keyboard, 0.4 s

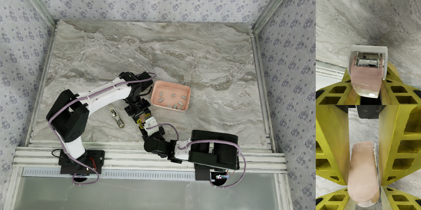R -54 882 197, -49 43 76, 85 4 52, 27. L -63 850 207, 24 87 -42, 84 3 55, 24. Camera 909, 0 95 31, 100 0 0

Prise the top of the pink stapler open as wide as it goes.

R> a1 r2 w1 j1 x27 L> a7 f4 w9 i1 e1 j1 x6
